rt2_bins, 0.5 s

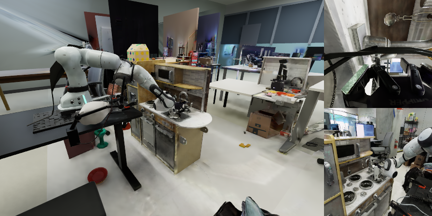R 845 -236 81, 97 -19 -13, 13 -1 99, 55. Camera -111 -1161 590, 53 76 -38, 82 -58 0

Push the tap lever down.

0 135 125 141 128 126 128 96
